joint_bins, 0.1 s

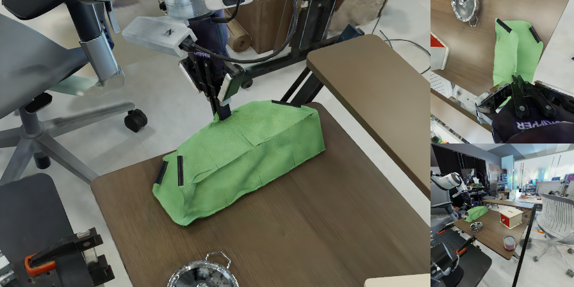R joints 42 44 -15 -94 -14 130 22, 603 262 102, 8 -35 -93, -30 88 -36, 9. Camera 315 -359 762, 28 62 -73, 91 -41 0

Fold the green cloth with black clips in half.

130 136 128 134 128 127 131 0
